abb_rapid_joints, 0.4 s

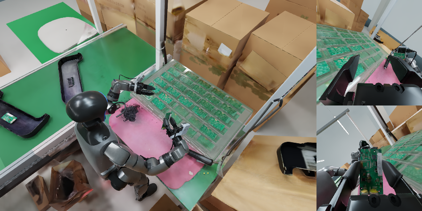R joints -35 -38 -23 13 47 59 79, 305 -139 191, 34 91 25, 77 -12 -62, 47. L joints -54 17 20 -7 -36 77 -29, 371 39 204, 58 -80 -13, -66 -56 49, 69. Camera -54 -431 1000, 39 40 -83, 71 -70 0
T_ROB_R: MoveAbsJ [-35.1,-38.3,-23.2,13.5,46.8,58.5,79.2], vmax, fine, tool0;
T_ROB_R: g_MoveTo 46.6;
T_ROB_L: MoveAbsJ [-53.8,16.6,19.8,-6.9,-36.5,77.4,-28.9], vmax, fine, tool0;
T_ROB_L: g_MoveTo 69.2;

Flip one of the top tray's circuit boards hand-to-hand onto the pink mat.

T_ROB_R: MoveAbsJ [-21.3,-52.7,-21.9,5.7,45.4,50.4,81.5], vmax, fine, tool0;
T_ROB_R: g_MoveTo 36.1;
T_ROB_L: MoveAbsJ [-54.4,20.6,18.3,-3.7,-36.9,79.0,-19.5], vmax, fine, tool0;
T_ROB_L: g_MoveTo 69.6;
